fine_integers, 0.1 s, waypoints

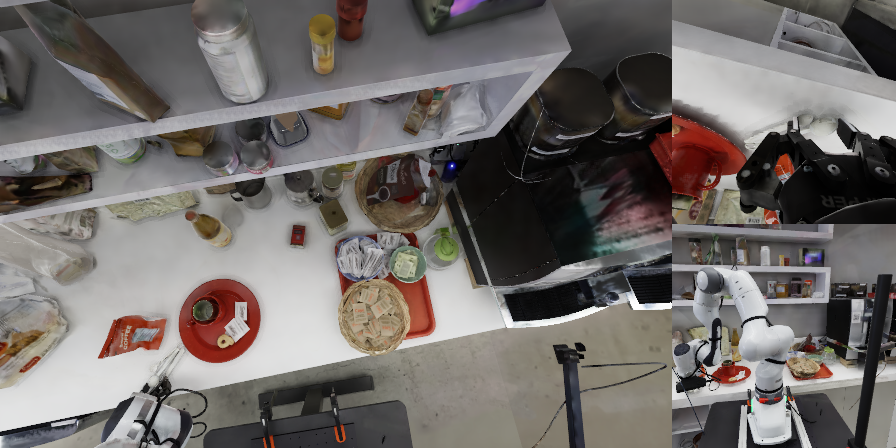R 348 417 19, 44 10 -89, -28 96 -3, 54. Camera 456 -149 1209, 25 -4 -97, -15 -99 1
34813,41687,1850,-3810,26428,535,5410

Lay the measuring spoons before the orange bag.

33769,42602,1464,-4080,26499,901,1430
